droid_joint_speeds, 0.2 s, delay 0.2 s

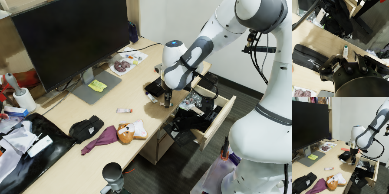R joints -51 29 28 -133 -29 155 -33, 477 -163 23, -2 2 -100, -56 83 3, 45. Camera 44 445 830, 48 -50 -72, -72 -69 0

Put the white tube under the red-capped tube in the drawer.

[0.00, 0.00, 0.00, 0.00, 0.01, 0.00, 0.00, 0.49]
